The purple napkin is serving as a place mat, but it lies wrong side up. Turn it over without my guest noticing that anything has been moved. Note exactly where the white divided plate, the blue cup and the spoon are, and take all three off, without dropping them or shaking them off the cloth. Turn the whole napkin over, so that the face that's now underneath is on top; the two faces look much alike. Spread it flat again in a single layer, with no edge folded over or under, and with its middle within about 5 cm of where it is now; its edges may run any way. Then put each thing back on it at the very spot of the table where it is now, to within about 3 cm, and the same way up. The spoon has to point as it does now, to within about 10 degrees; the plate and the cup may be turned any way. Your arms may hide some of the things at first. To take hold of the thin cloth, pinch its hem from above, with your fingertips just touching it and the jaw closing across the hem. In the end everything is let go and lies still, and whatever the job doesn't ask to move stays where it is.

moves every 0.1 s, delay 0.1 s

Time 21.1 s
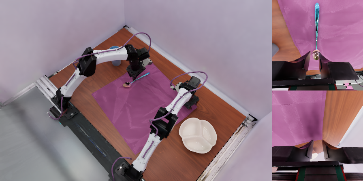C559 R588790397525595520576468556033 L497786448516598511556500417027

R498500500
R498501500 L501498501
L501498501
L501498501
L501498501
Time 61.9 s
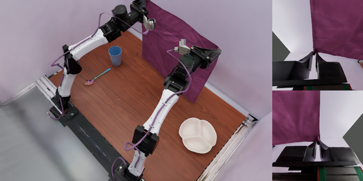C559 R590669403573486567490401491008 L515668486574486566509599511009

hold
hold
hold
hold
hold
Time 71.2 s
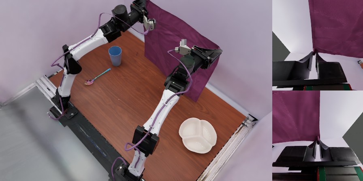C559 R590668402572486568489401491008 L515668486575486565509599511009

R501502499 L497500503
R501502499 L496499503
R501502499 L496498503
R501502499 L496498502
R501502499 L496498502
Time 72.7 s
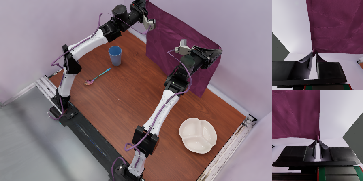C559 R590668402572486568489401491008 L515668486575486565509599510009

L498498500
L498498500
R501502499
R501502499
R501501499
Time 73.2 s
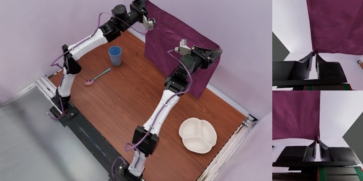C559 R590668402572485568489401490008 L515668486575486565510599511009

hold
hold
hold
hold
hold
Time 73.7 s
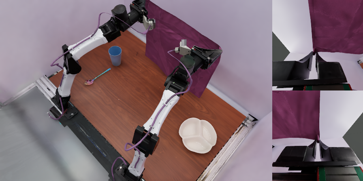C559 R590669402572486568489401490008 L515668486575486565509599511009

hold
hold
hold
hold
hold
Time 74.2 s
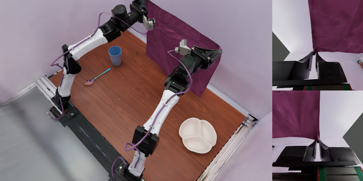C559 R591669402572486568489401490008 L515668486575486565509599511009

hold
hold
hold
hold
hold
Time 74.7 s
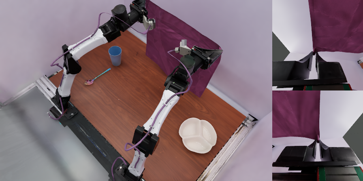C559 R591669402572486568490401491008 L515668486575486565509599511009

hold
hold
R500498499
R500498499
R500498499
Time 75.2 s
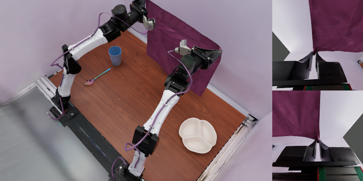C559 R591669402572486568490401491008 L515668486575486565509599511009

R500498500
R500498500
hold
hold
hold
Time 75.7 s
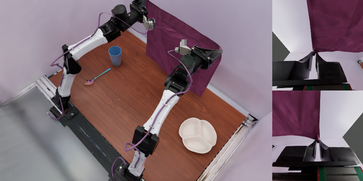C559 R590669402572486568490401491008 L515668486575486565509599511009

hold
hold
hold
hold
hold
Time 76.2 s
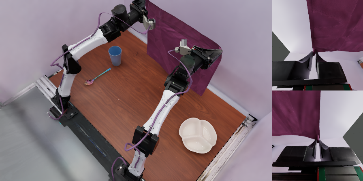C559 R591669402572486568489401491008 L515668486575486565509599511009

hold
hold
hold
hold
hold
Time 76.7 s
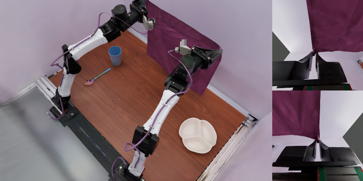C559 R590668402572486568489401491008 L514668486575486565509599511009

hold
hold
hold
hold
hold
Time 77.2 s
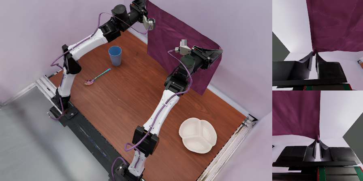C559 R591668402572486568489401491008 L514668486575486565509599511009

hold
hold
hold
hold
hold
hold
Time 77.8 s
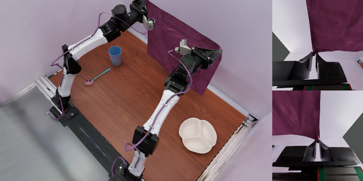C559 R591668402572486568489401491008 L514668486575486565509599511009

hold
hold
hold
hold
R500507500499500501492 L499507500498500500492
R500514499498500502492 L498513499497500501492
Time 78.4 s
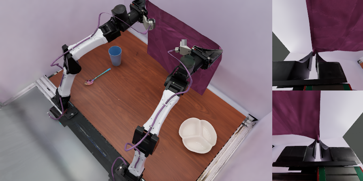C559 R591668402572486568489401491008 L514668486574486565509599511009

R499525499496500504492 L497523499496500503492
R499535498495500506492 L497532498495500504492
R487533487495500506492 L489531490495500503492
R475522474497500505492 L481525481496500502492
R464512464498500504492 L472514473497500499492
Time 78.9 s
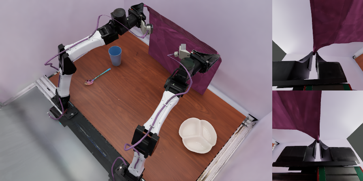C559 R591680402573494568495400497008 L512678484576496565501600505009

R467498468 L474499477499499496492
R467499469 L473497477499498495492
R468510472501501503492 L474506477498498496492
R467526471497501505492 L474523475496498500492
R473523477497501505492 L481523482496498500492
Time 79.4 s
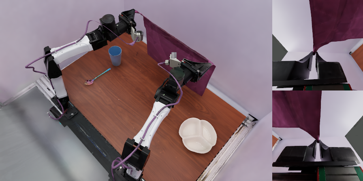C559 R579679391572495569495400498008 L500678473577497564500600505009

R473524476497501506492 L481522482496497500492
R473529476496501507492 L482526482496497501492
R471540476494501508492 L481536480494497503492
R472548477493501510492 L482541480493498505492
R473552479492501511492 L483544481492498505492
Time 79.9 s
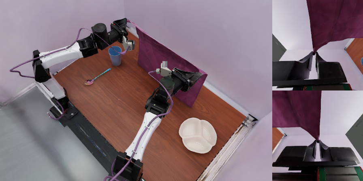C559 R569684381572498569497400500008 L490684464576501565497600502009

R477554483491501511492 L487547484491498506492
R478559484489501512492 L489553484490498508492
R477562484489501513492 L490556483489498509492
R477560484489501513492 L490555483489498509492
R475560482488500514492 L487555481488499510492
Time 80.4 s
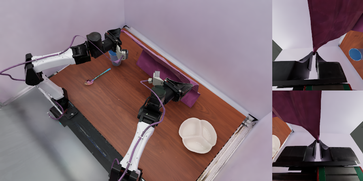C559 R561695374573508568505400506008 L482695457575510565491599496009

R473559481488500514492 L486554479488499510492
R471563479486500515492 L484557477487499511492
R476555483488500513492 L489549482489499510492
R476557483487499514492 L489551481488499511492
R474559482486499514492 L488553479487500512492
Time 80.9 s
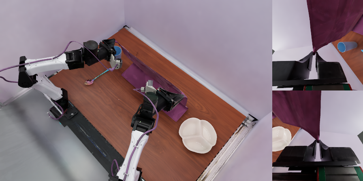C559 R553706367572520566515402513008 L474706450573522564483598487009

R470565478484499516492 L484560475486500514492
R474558481485499514492 L487553479488500513492
R473559480485500514492 L486553478488500513492
R471562479484500515492 L485555476487500513492
R467568476483499516492 L482561471486500514492
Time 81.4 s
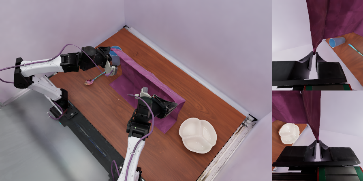C559 R546715361570532564524405521008 L467716444570534563474594478009

R472561478485499514492 L486553476488500513492
R472560476485499514492 L485552475488500512492
R470561475484499514492 L484553473487500513492
R467563473483499514492 L481557470487500514492
R464565470483499515492 L478557468486501514492
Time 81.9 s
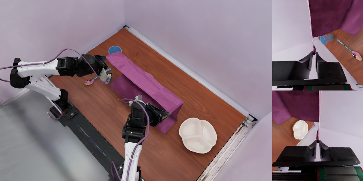C559 R537726354566545560534411529008 L459727437565547560465588469009

R464564468483499515492 L476557467486501514492
R465561470484498514492 L478555468486501514492
R465561468483498514492 L477554467486501514492
R465561466483499514492 L476555465486501514492
R466558467483499514492 L477554466487501514492
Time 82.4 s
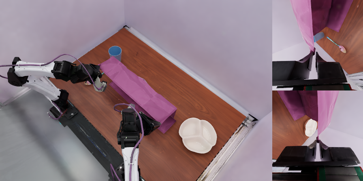C559 R527738346561557556543418537008 L450738429560558555457581461009

R465559465483499514492 L475554465487501514492
R465558464483499514492 L474553464486501514492
R466555464483499514492 L475551465486501514492
R466554462484499512492 L474550463487501513492
R465553461486499511492 L473549462488501511492
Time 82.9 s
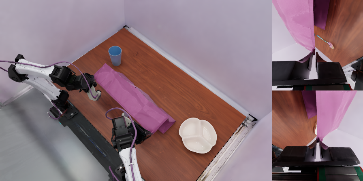C559 R517749338554567550551426544008 L441749420553568550449573454009

R468550463487499509492 L475546465490501510492
R469548463488500508492 L474546464490501508492
R470546463490502507492 L475544463490500506492
R474543466490502506492 L478541466491499506492
R477545468489502506492 L480543469490499507492
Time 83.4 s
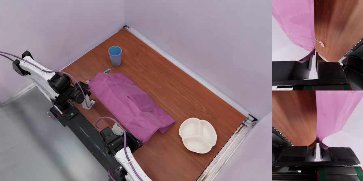C559 R507760329548573548554432550008 L431760412549574547444568453009

R480547471489503508492 L483547470489498508492
R485553475487502510492 L488554474487499510492
R490558479485502511492 L492558478486499512492
R496556486484501512492 L498556484485499513492
R499552490483499511492 L502552487485500513492
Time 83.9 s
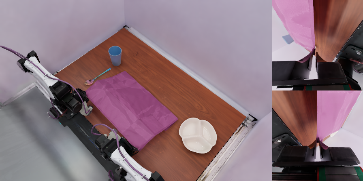C559 R502773324544579542560439551008 L426772407545579542442562447009

R499540489485496509493 L502541487488503512492
R500536488484494508493 L501537489489504513492
R501534486483493507493 L500535490490505513492
R502535486483494507493 L500535491490505513492
R500532484484493506493 L498532490491505512492
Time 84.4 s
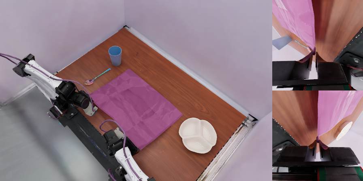C559 R504782327538585537568447551008 L429782408539585536440553440009

R498530483484493505493 L497530489492506512492
R498529482484493505493 L496528489492505512492
R498529481484494506493 L495528490492504511492
R498530480484495506493 L494528490492504511492
R497529480485495506493 L494528490492504511492
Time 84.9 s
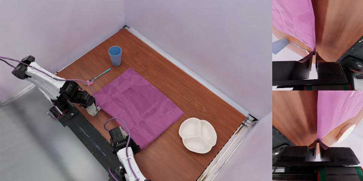C559 R505786329535587535569451554008 L431786409536587533438548438009

R496528480485495506493 L493527490492504511492
R495526479486495506493 L492524489492504510492
R494523477487495505493 L490522487493504510492
R493521476487495505493 L489520487493504509492
R493521476488496505493 L489520487493504509492
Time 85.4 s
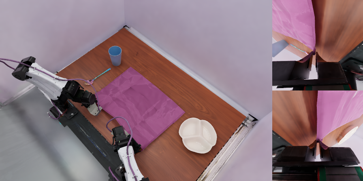C559 R506788330533589533569454556008 L432788410534589531437546438009

R493521476488496505493 L489520488493503509492
R493520476488496504493 L489517488494503508492
R494517478489497504493 L492512490495502506492
R495511484492498503493 L495507493496501503492
R496506489494499502493 L498503495498501502492
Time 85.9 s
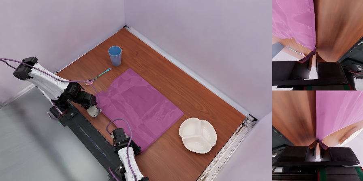C559 R506792326530591528569459560008 L430792408529592527433539437009

R498504492496499501493 L499501497
R499502495
R500500497
L501498502
L501498502
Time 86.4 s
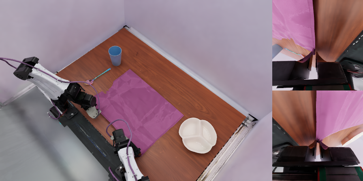C559 R505793324528593524568463563008 L429793407527593525431537438009

L501498501
L501498501
L501498501
L501498501
hold
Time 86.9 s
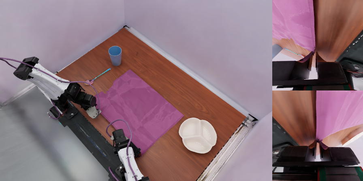C559 R505793324528593524569463563008 L429793407527593525431537438009

hold
hold
hold
hold
hold
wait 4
